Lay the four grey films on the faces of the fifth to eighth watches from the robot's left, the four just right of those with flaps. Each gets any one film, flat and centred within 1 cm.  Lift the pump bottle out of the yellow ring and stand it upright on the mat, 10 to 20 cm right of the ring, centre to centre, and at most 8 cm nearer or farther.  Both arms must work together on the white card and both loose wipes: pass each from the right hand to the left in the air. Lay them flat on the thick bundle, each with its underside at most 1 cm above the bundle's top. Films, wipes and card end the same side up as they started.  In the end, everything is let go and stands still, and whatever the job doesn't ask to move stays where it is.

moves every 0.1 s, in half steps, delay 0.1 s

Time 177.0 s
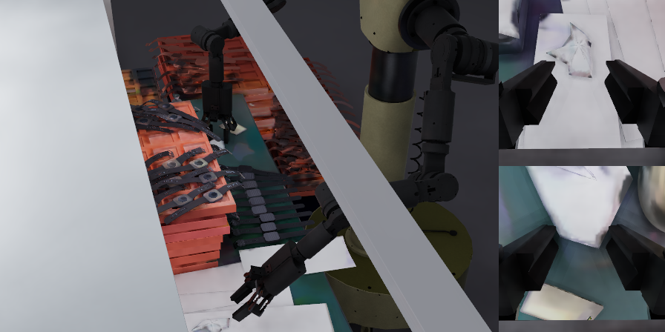C535 R474842767500600501403500525043e519742819 L491826562432573493490500600044e612765602 E500552

hold
R500490500 L513500507500504502532
R500480500 L528500514502508502532
R507466504 L560502534503518505524
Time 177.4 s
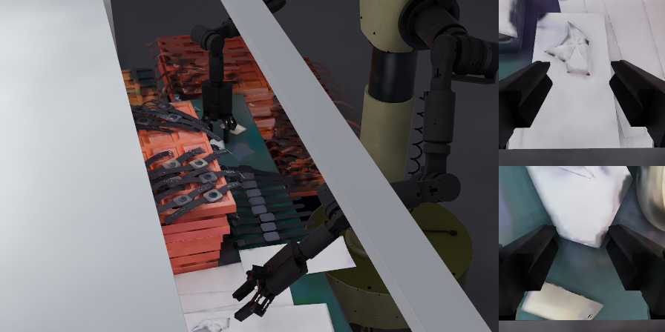C535 R474840767500600500403500525043e519743821 L494826564431573496493500600069e618766601 E500552

R515454505 L585502550503528507507
R551462501500490500500 L593508572505534505500
R585472494500482500500 L593508588505538505500
R579480477500466498500 L573504603505540507500
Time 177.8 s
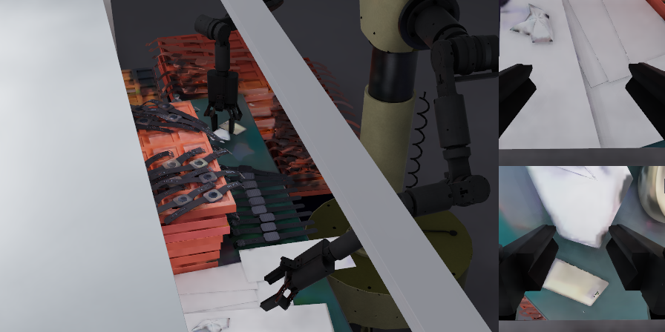C535 R481832766499600500402499521043e518744825 L510826576429569512516499599076e632767601 E500552

R561480448498452500500 L556506617505540507500
R547484453500460500500 L534506624505538507500
R537486461500468500500 L514506630505536507500e501524525
R527490473500478500500 L503504630505534507500e488526526
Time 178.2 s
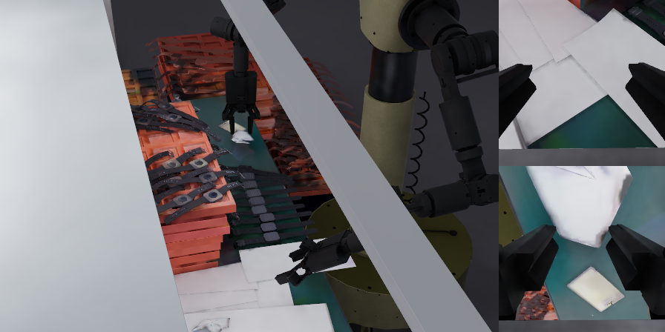C535 R494829758500600500400500492043e519746824 L521827601432565534544499590076e641768604 E500552

R516494483500488500500 L499504629505536507500
R508498492 L495502628503536507500
L493502632503536507500
L489502629503528505500
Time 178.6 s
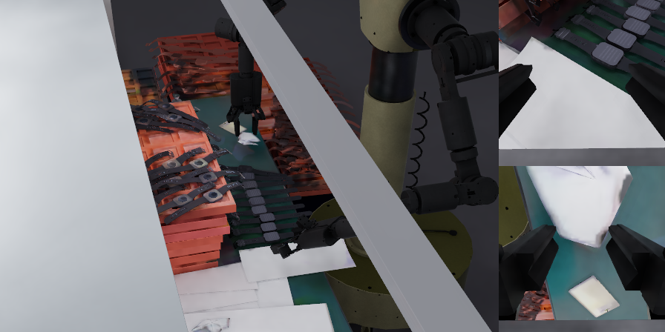C535 R497828755499600500401499483043e520746821 L520828632442560556570500572076e636774609 E500552

L485500630502522502500e465530535
L484500626500520500500e462532541
L482500625500518500500
L477498628500518502500
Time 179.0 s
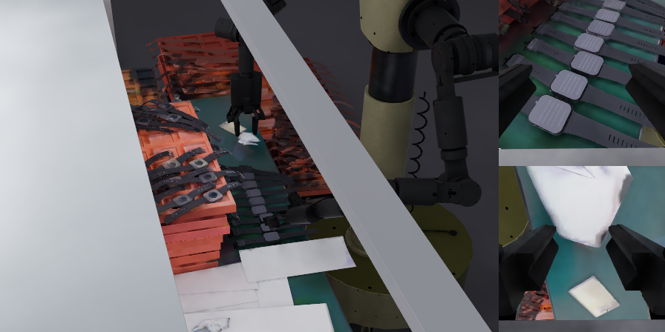C535 R497828755499600500401499483043e520746821 L518829657451559564579500561076e629778614 E500552

L475500626500516500500
L475498626500516500500
L474494630500518502500
L476490624500512500500
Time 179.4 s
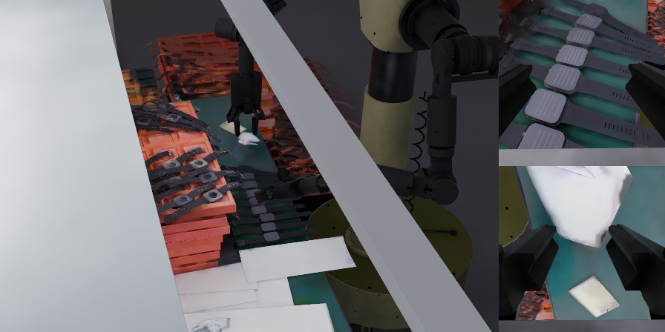C535 R497828755500600500401499483043e520746821 L512828688460559570587501549076e618783625 E500552

L478488624500508500500
L479482627502502502500e467522583
L478478624502496502500e477524593
L479474627500494500500
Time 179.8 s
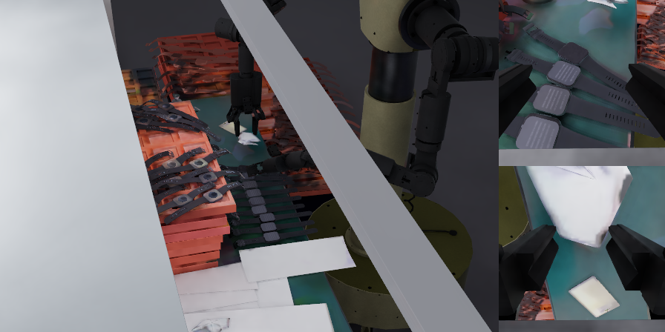C535 R497828755500600500401500483043e520746821 L508826711461559571588500548076e609787638 E500552

L480472623
L480482604500496502500
L481494584
L483508558
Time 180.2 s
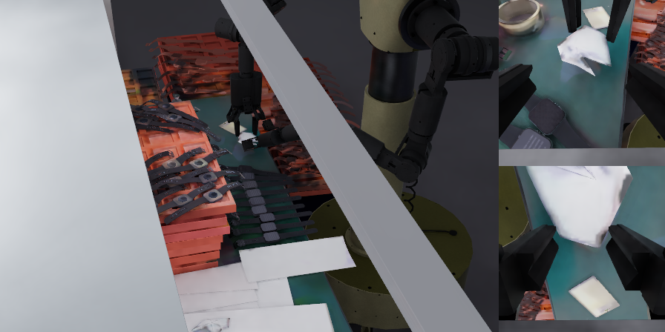C535 R497828755500600500401500483043e520746821 L504821735459559570586501550076e605789655 E500552

L482516535e479494501
L487514522e483494486
L491512514
L496506509
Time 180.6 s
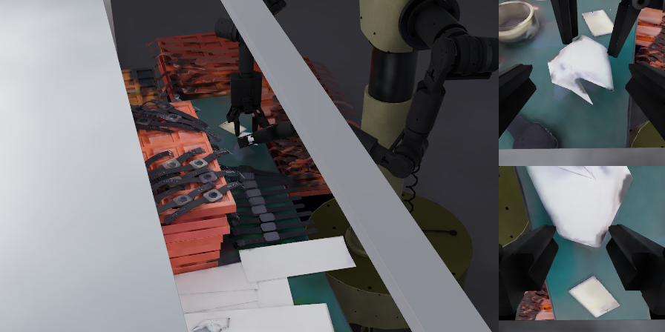C535 R497828755500600500401500483043e520746821 L501825742459559569586501551076e601788658 E500552

L498500502
hold
hold
hold
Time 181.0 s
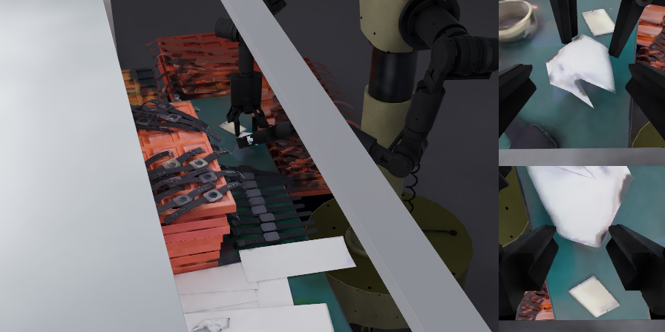C535 R497828755500600500401500483043e520746821 L500825743459559569586500551076e601788658 E500552

hold
L496504507
L493506513
L493504515500502500500
L493504515500504500500e475490482
L494502509e480492479
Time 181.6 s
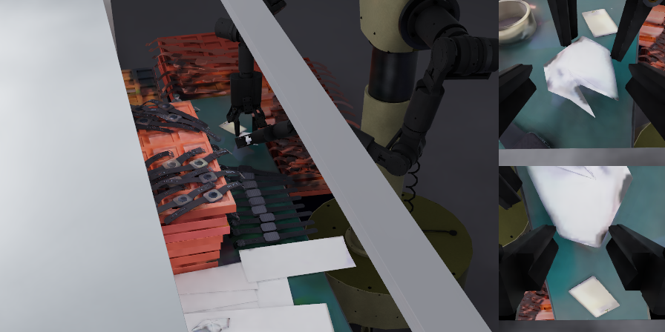C535 R497828755500600500401500483043e520746821 L499826747460559570587500549076e599787659 E500552

hold
hold
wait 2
L500502498500500500495
L499504496500500500495
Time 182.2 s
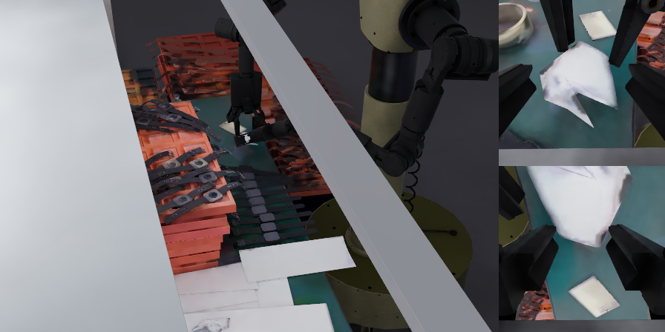C535 R497828755500600500401500483043e520746821 L499826747460559570587501549075e597786657 E500552

L499502496500500500495
L500500498500500500495
L500500500500500500495
L500502500500500500495
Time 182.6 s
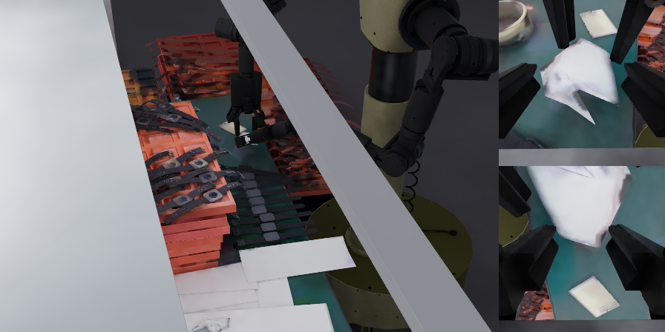C535 R497828755500600500401500483043e520746821 L499827746460559570587500549068e597786657 E500552

L500502500500500500495
L500500500500500500495
L500500500500500500495
L500500500500500500495
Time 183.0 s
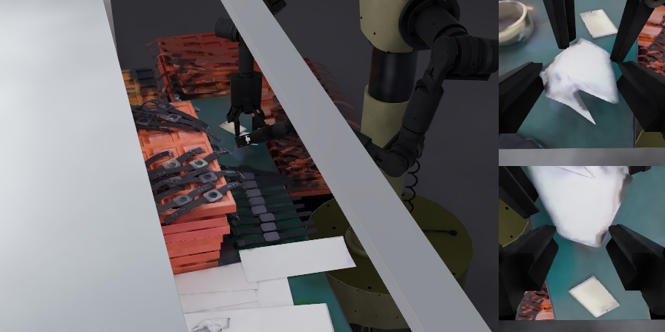C535 R497828755500600500401500483043e520746821 L499827746460559570587500549061e597786657 E500552

L500500500500500500495
L500500500500500500495
L500500500500500500495
L500500500500500500507
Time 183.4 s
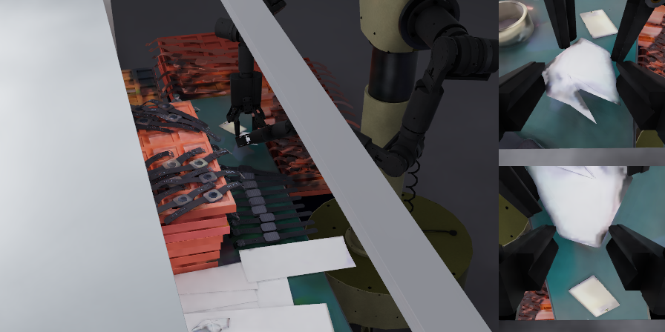C535 R497828755500600500401500483043e520746821 L499827746460559570587500549059e597786657 E500552

hold
R500500500500500500520
R500500500500500500520
R500500500500500500516
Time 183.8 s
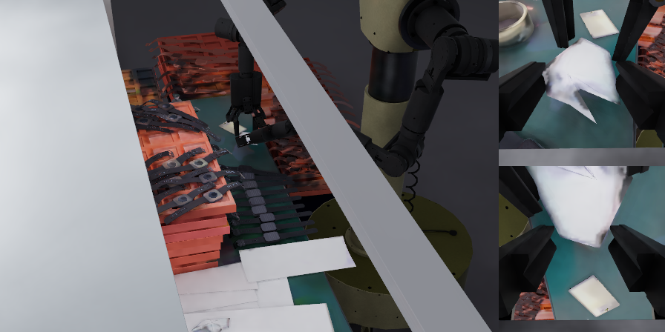C535 R497828755500600500401500483053e520746821 L499827746460559570587500549059e597786657 E500552

R500500502500500500505
hold
hold
hold
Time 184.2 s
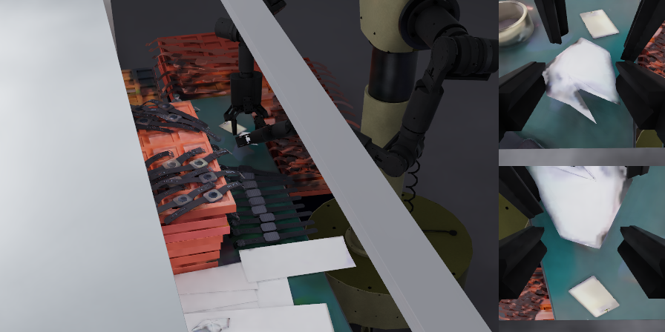C535 R497827755500600500401500483061e519745822 L499827746460559570587500549059e598787655 E500552

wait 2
R493492511 L507500487
R487482522 L514500474
R483486531500518500500 L526500440
R482492535500536500500 L535504411
R484500535500550500500 L531508392500502500500
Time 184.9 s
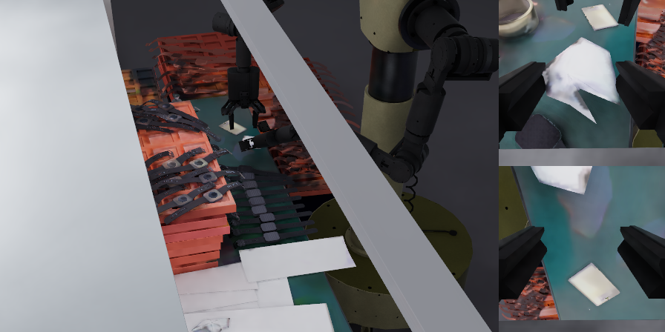C535 R495825759499600500400499492061e518746825 L502826737460558570587501549059e601787649 E500552

R486504534500558500500 L526508379500504500500e526482395
R486506534500560500500 L523506374500504498500e524474395
R486508534500560500500 L522506376498504498500
R486508534500560500500 L522502376500500500500
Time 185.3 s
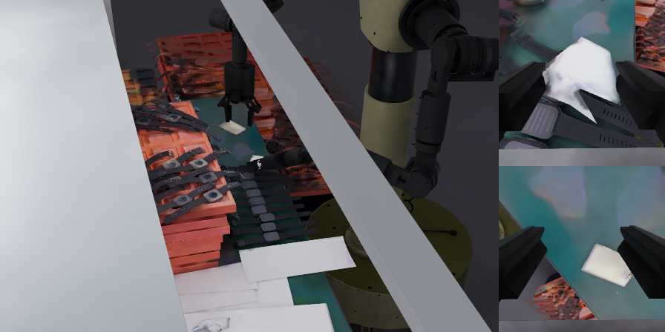C535 R491826767499600500409499542061e518749831 L509828708463559572589500546059e609783627 E500552

R488508534500560498500 L522502376500496500500
R487508532500560498500 L524506376500488498500
R487508532500560500500 L524502378500484498500
R486508534500560500500 L524502374500484500500
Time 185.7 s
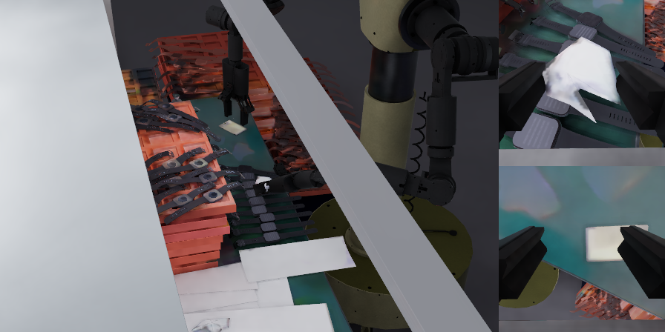C535 R488827774500600499438500579061e519753836 L513828681458559569585500552059e619777614 E500552

R486510534500560500500 L524502374500484500500
R486510534502560500500e514526511 L524502378500484498500e554482477
R488508534502560500500e516524510 L522500376500482500500e549486484
R489508532500560500500 L519500379500482500500
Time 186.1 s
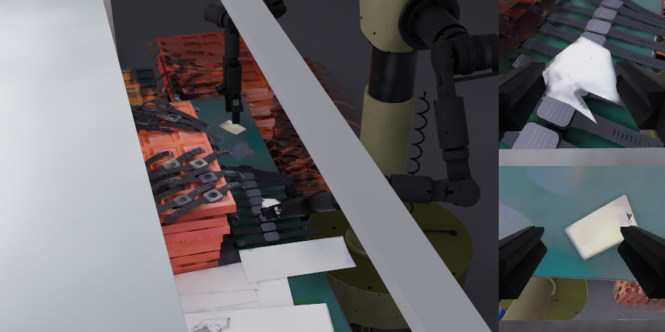C535 R485829781499600500481500598061e522757839 L517828654449558563578501562059e631773607 E500552

R487508532500560500500 L516500376500482498500
R487508532500560500500 L512500376500474498500
R487510532500560500500 L508500375500464498500
R490516526500560500500 L506500372500460498500e540504515
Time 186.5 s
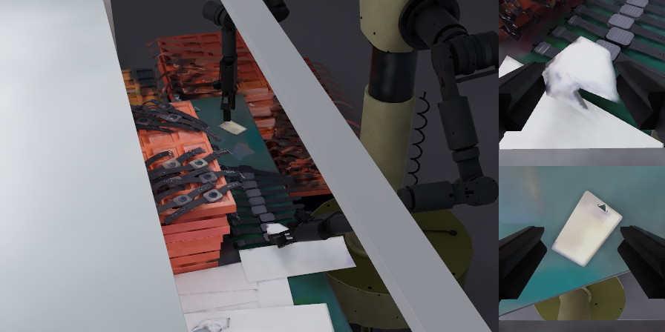C535 R483830787499600500522500597061e524761841 L520828631440559554567501574059e638770604 E500552

R494520517500558500500 L505500372498462498500e530508519
R498522508500548500500 L502500373498462500500
R500524502500540500500 L499500377500462500500
R500522500500528500500 L500500375500462498500
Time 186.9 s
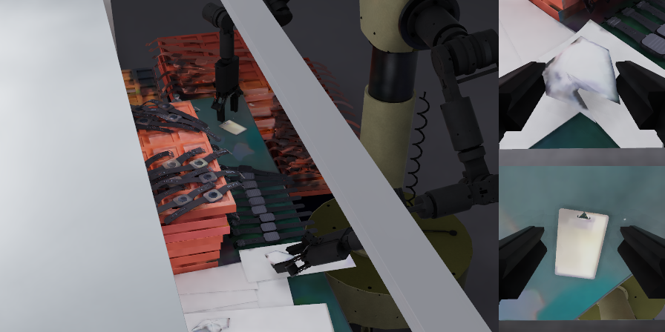C535 R481835791499600500560500580061e527764842 L520828603427560534543500590059e644770607 E500552

R500518500500516500500 L500498373498462498500
R500518500500508500500 L490498375498460500500
R500518500 L478498378498460500500e472512508
R500510500 L450494396498462500500e448516504
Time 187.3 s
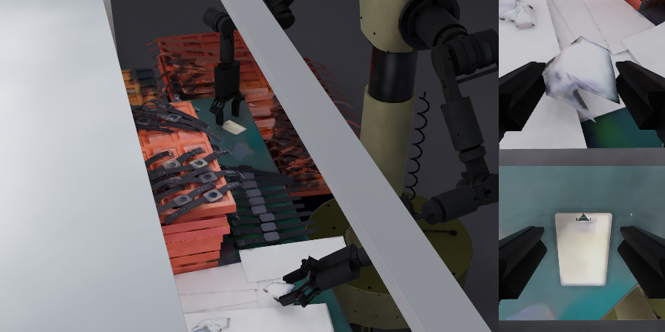C535 R481839790499600500568500573061e528766841 L519828572421561508510500600059e642770607 E500552

L425490417498464500500
L440510447498478500500
L464532471498488500500
L482534488500494500500
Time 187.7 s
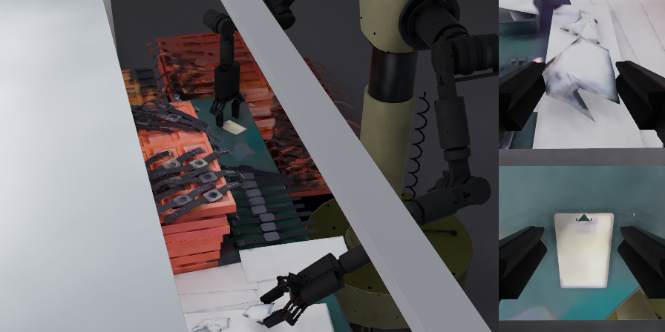C535 R481839790499600500568500573061e529766841 L507829560421561493491500600059e633773607 E500552

L496530499
L500524502
L498518500
L498508500
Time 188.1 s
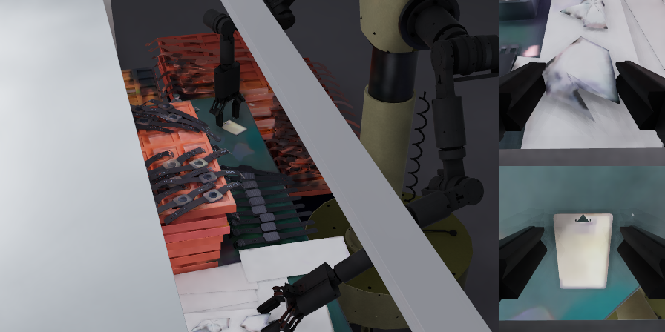C535 R481839791499600500568500573061e529766841 L506836559422561492490500599059e630774609 E500552

hold
hold
hold
R500508500 L500500500500500500517
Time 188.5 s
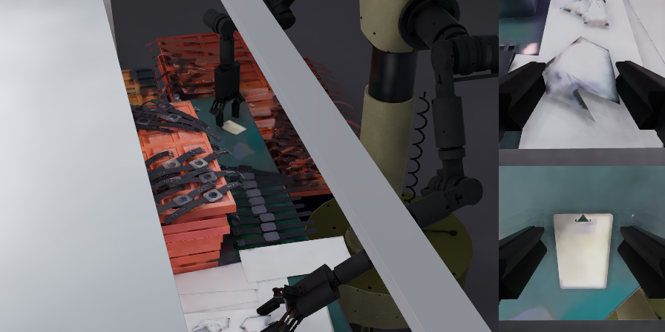C535 R481839791499600500568500573061e529767841 L506836559422562492490500599059e630774609 E500552

R502516500 L500500500500500500517
R502516500 L512492503500500500514
R500516500 L524482503500500500505
R500508500 L536474502
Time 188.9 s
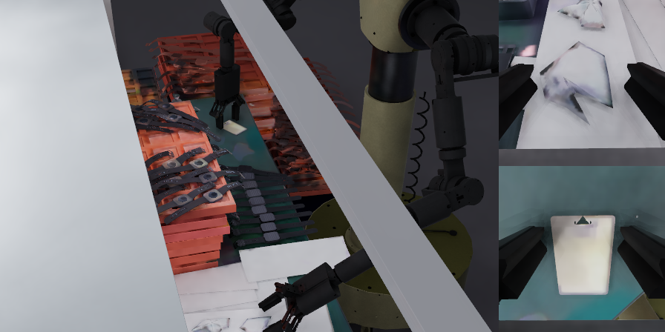C535 R481842791499600500569501572061e529767841 L507835560421561492490500599074e631774609 E500552

L546468504
L538476503
L522488501
L510494500
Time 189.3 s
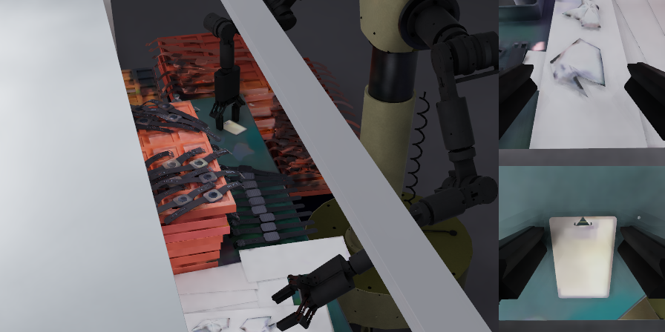C535 R481843791499600500569501572061e530767841 L514829560421561492490500599074e639774610 E500552

hold
hold
hold
R500500500500500498495
R500500500500500500495
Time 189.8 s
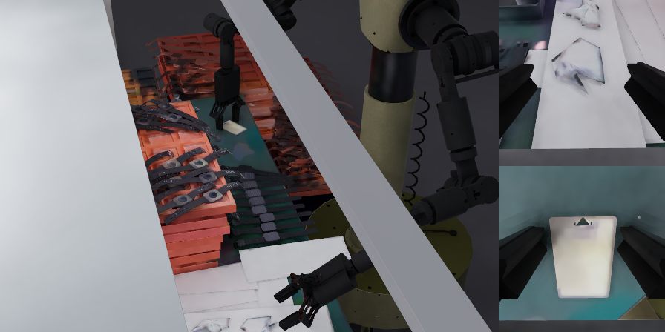C535 R482843791500600500569500573061e530767841 L515829560421561492490500599074e640773610 E500552

R500500500500500500495
R500500502500500500495
R500500500500500500495
R500500500500500500495
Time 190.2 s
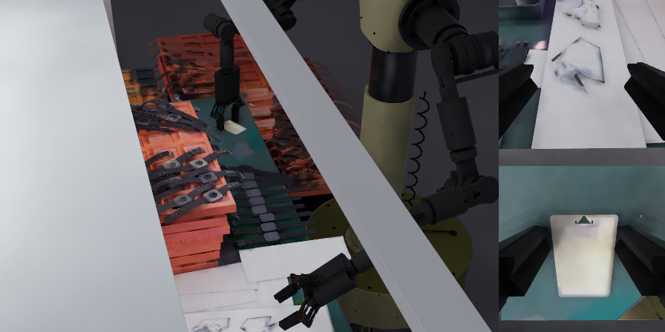C535 R482843790500600500569500573054e530767841 L515829560421561492490500599074e640773610 E500552

hold
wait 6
L508498512498504500495
L517496524498510498495
L530494556499522496495
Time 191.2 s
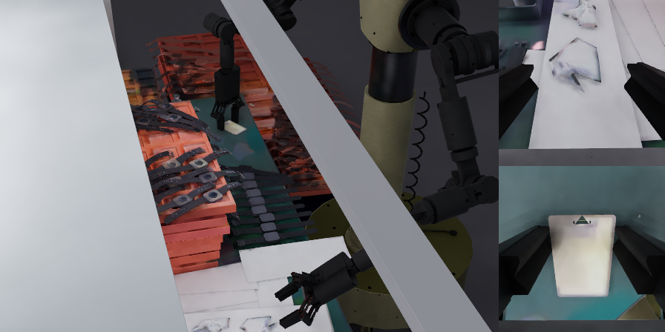C535 R482843790499600500569500573054e530767841 L516828562422562493492501600073e642773610 E500552

L537490582499532496500
L525498606501536496500
L510504621499540494500
L500504625499540494500
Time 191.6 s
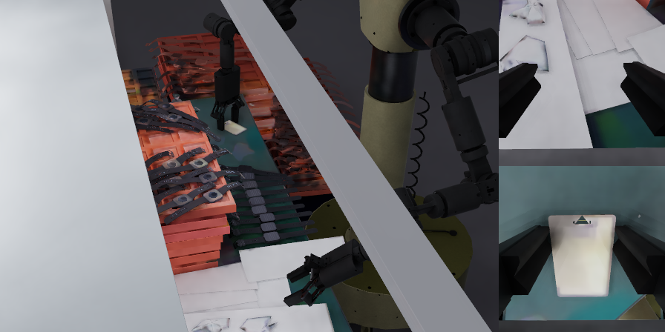C535 R482843790499600500569500573054e530767841 L522827584425565514520502598069e647770608 E500552

L498506625499540496500e484504498
L498504627497540495500e476508499
L496502626497540493500
L495504624497542493500
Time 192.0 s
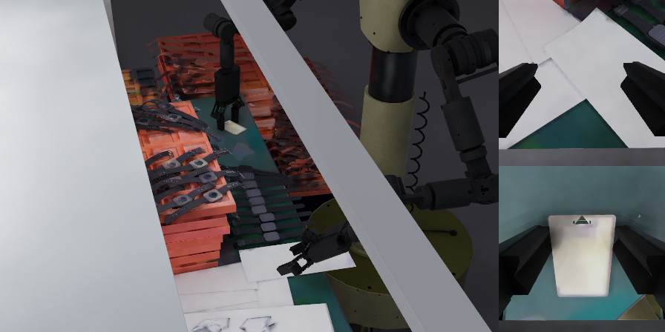C535 R482843790499600500569500573054e530767841 L522828608434568533545501589069e644770606 E500552

L495504624499542496500
L491502623499538496500e444512502
L488500624499536496500e436516510
R500492500 L485500622498528500500
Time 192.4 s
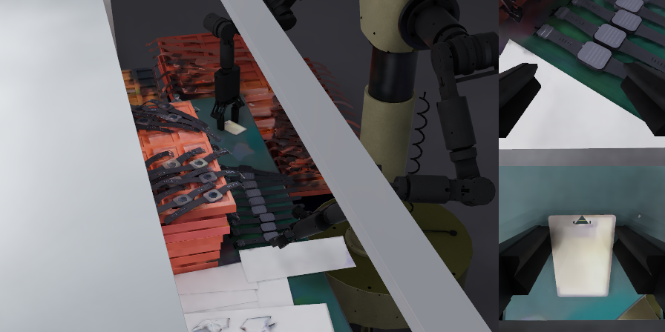C535 R482843790499600500569500573054e530767841 L521829635449571549570500572069e634771605 E500552

R500482500 L484500624500520500500
R503466497500502500500 L481498621500516500500
R504456493500506500500 L478500622500516500500
R519466453500512500500 L478500624500518502500
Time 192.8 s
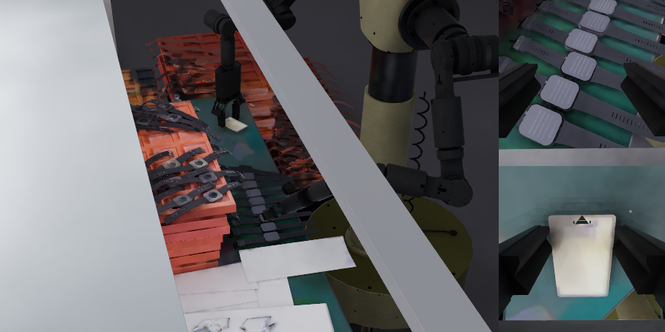C535 R482838791500600501570500572054e529766839 L517829662458571556580500560069e623776610 E500552

R534476415500516500500 L476498624500518502500
R539478398500516500500 L477494620500516500500e437524560
R543476391498516500500 L477492620500516500500e437520564
R540478396500516500500 L478488624500510502500
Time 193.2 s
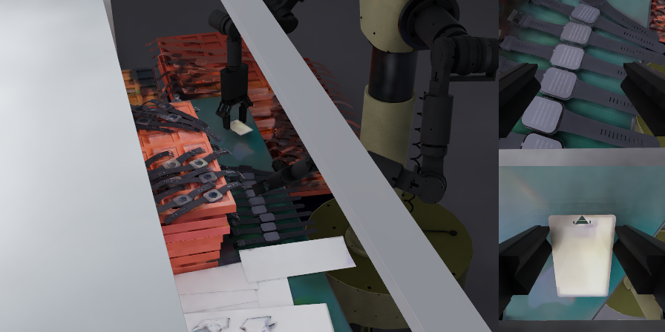C535 R489833773500600500579500562054e531764827 L512829688465571561587500549069e610781622 E500552

R538480406500514500500 L480484625
R530484423498510500500 L483480623
R523488442500508500500 L485476622502498500500
R517490461500506500500 L486474616502494500500
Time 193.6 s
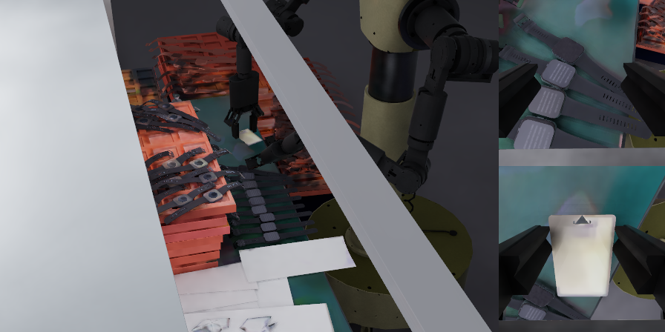C535 R496829755500600500584500554053e534759812 L508825714466571562588500548069e600784637 E500552

R507494477 L487474614500494502500
R503498488 L487488595
L485500575500498500500
Re485492511 L485512550
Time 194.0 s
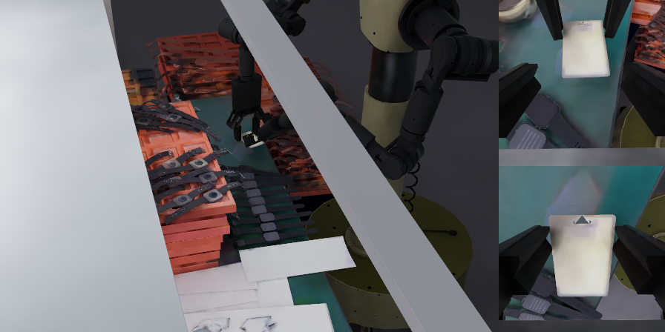C535 R498828751500600500585500552053e535757809 L505822737464571561586500550069e595785653 E500552

Re485492513 L485518529e483492502
L492520519e484492488
L491514512
L496506507
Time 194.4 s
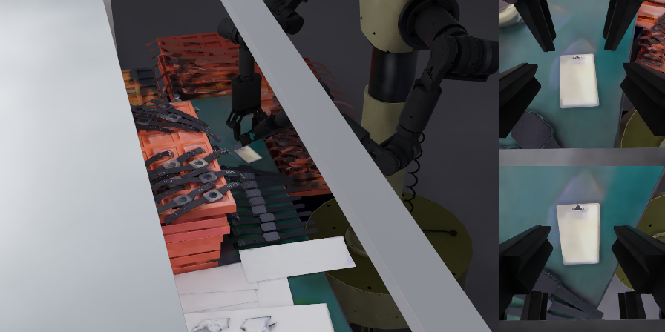C535 R497828751499600500585501552052e533756809 L503826742464571561586500551069e592784656 E500552

hold
hold
hold
hold
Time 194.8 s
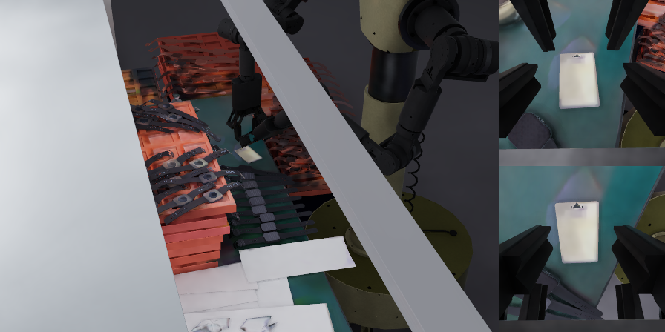C535 R498828750500600500585500552052e533756809 L502827743464571560586500551069e592784656 E500552

hold
R497516503500500500511 L499494494500498500500
R491532504500496500511 L501490488500494500500
R489538504500494500509 L503490488500494500500
